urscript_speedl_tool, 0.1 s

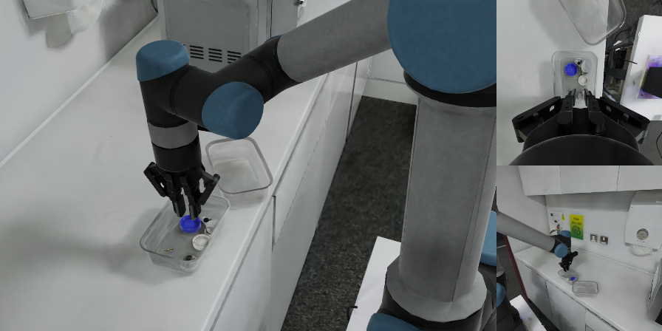R -106 685 717, 6 100 -2, 94 -6 -34, 19. Camera 786, 0 64 77, 100 0 0

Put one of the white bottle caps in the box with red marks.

speedl(in_tool([0.019, -0.014, 0.144, -0.08, -0.01, -0.34]), a=5)
rq_move(198)
